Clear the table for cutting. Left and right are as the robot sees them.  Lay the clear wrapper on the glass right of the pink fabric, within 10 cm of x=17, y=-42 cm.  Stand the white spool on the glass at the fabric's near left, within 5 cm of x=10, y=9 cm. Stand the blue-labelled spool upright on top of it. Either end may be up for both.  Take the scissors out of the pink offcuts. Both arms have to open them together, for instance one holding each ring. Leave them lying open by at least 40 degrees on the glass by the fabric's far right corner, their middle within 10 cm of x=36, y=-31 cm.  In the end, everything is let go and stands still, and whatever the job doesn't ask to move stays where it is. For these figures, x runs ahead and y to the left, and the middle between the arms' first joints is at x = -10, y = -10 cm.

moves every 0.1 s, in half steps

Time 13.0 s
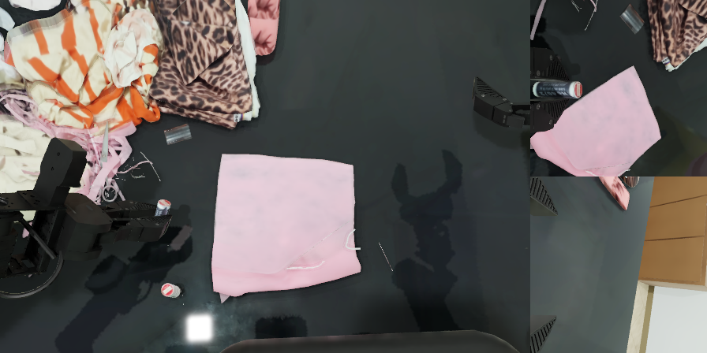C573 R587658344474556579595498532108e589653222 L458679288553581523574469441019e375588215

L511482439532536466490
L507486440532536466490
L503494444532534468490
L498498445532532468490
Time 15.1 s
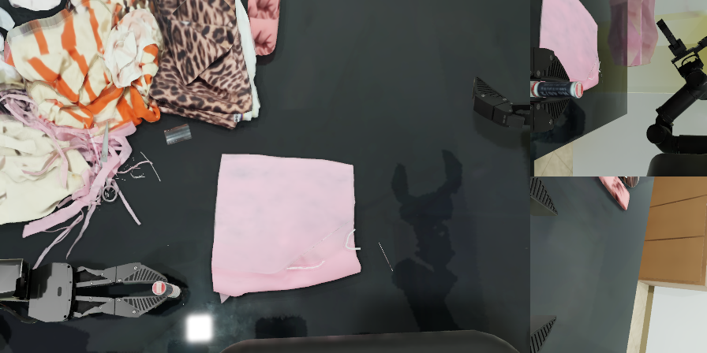C573 R587658344474556579595498532108e589653222 L461680261598521505505501400019e380609223

L500506502500500500532
L502502502500500500532
L500500502500498500526
L500500502498498500511
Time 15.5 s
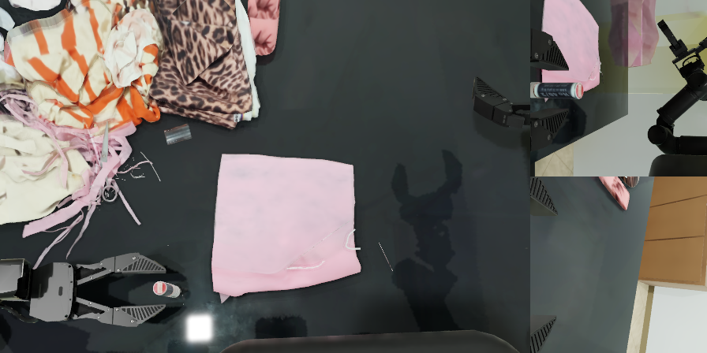C573 R587658344474556579595498532108e589653222 L461681261598521506506501400048e380609223

hold
hold
hold
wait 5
L484496500
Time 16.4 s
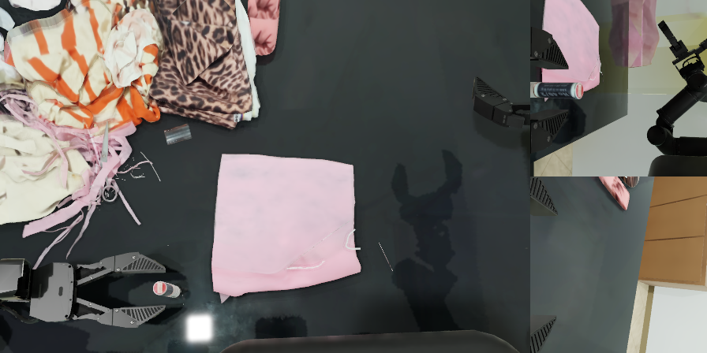C573 R587658344474556579595498532108e589653222 L461681261598521506506500400050e380609223

L466494500
L437492501
L419492503
L425502521494478513500
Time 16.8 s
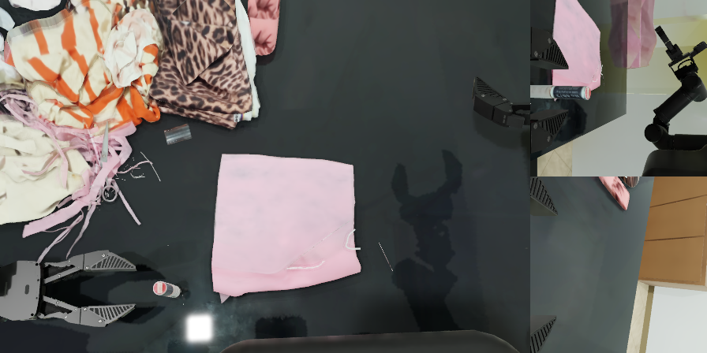C573 R587658344474556579595498532108e589653222 L449679262597522509509499400050e379606220

L441512539489458525500
L450510547487450529500
L457506555487448529500
L459504560487448529494
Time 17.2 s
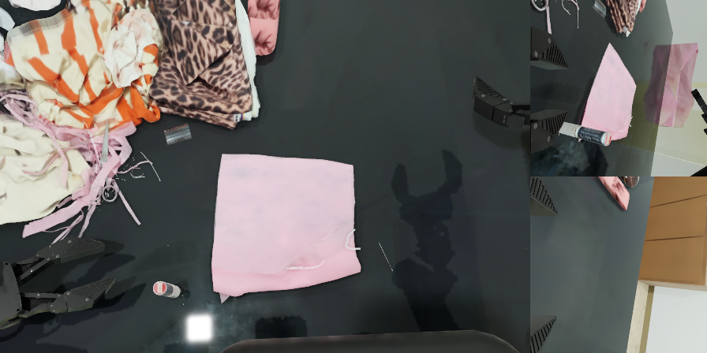C573 R587658344474556579595498532108e589653222 L437683272581544539546494411049e376591210

L461502560487448527494
L461502560487448527494
L461502560487448527500
L465500558487450527500e506454487
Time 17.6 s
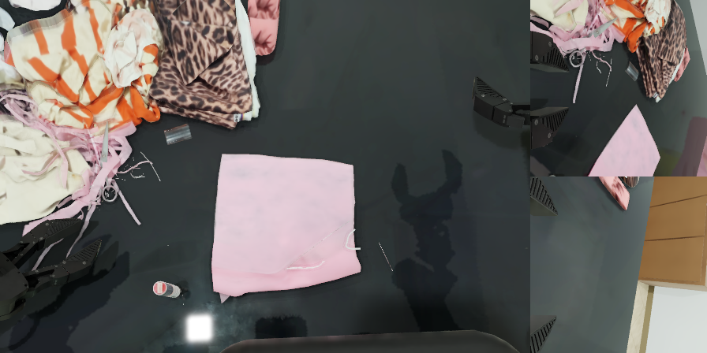C573 R587658344474556579595498532108e589653222 L426686284549564559578499437044e376579201

L469500555489454525500e504466498
L484500536492470517500
L491498523495482511500
L494498515497490506500
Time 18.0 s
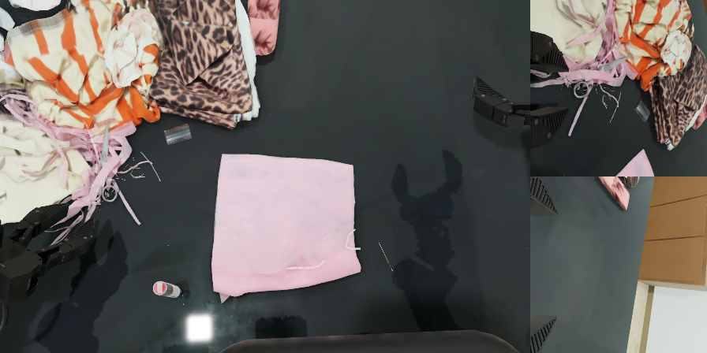C573 R587658344474556579595498532108e589653222 L422687290528573563589505454043e377575201

L501494510
L499496506
L499496506
L499496506
L499496506
L500498504
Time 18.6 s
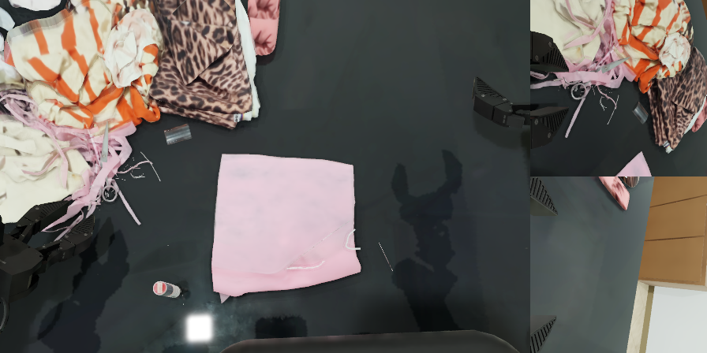C573 R587658344474556579595498532108e589653222 L422686291528573563589505455043e377576201

hold
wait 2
L509506511504500498491
L518514520506498497491
L532528534511498495482
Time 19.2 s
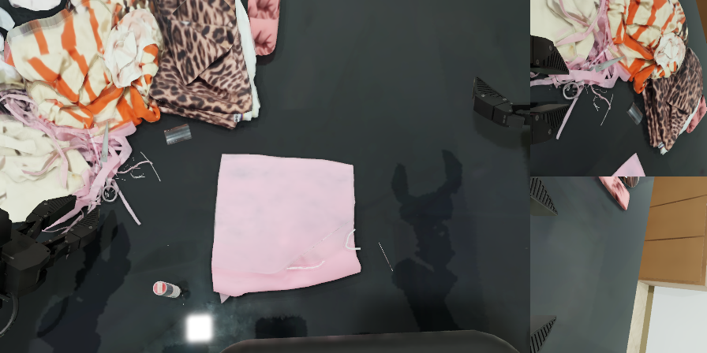C573 R587658344474556579595498532108e589653222 L424688295528570566590506456035e376580204

L541536547513498493486
L541540545513498493482
L532542538511496495487
L518542518504498496492
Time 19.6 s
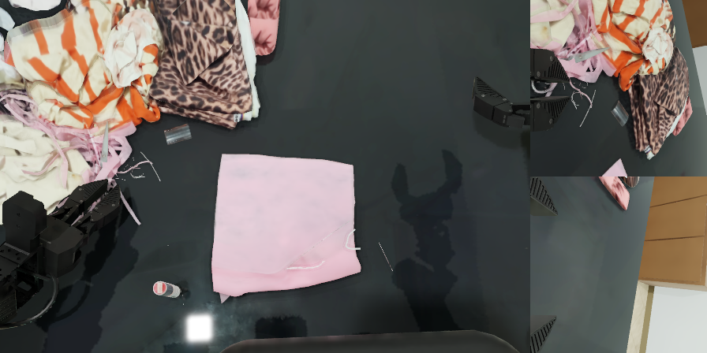C573 R587658344474556579595498532108e589653222 L432694304529562573591505459016e376592212

L508540501
L496532496
L499524494
L499514494500500502485
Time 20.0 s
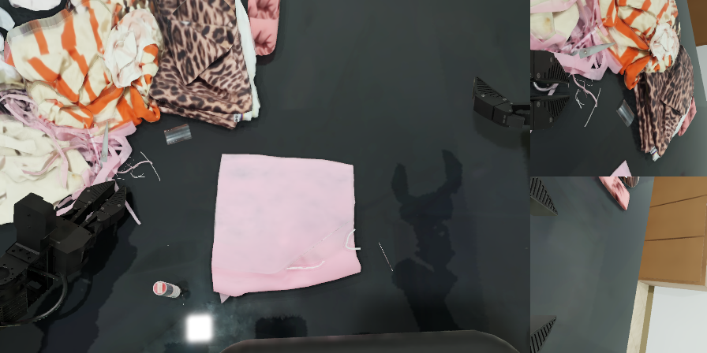C573 R587658344474556579595498532108e589653222 L433699305530562573591505459012e376596215

L499510494500500502485
L497508492498500500491
L499508490
L499508490
